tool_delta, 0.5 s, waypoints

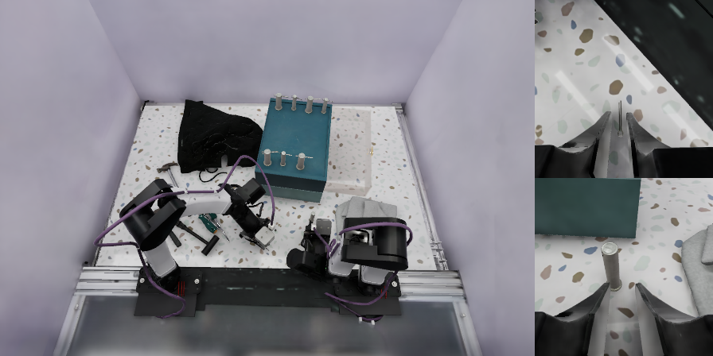R 148 952 375, 9 12 99, 100 -2 -9, 27. L -20 952 300, 59 62 -52, -66 1 -75, 13. Camera 979, -1 87 50, 100 1 0

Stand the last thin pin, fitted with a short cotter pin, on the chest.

R500490516504498502501 L481500500497500501499
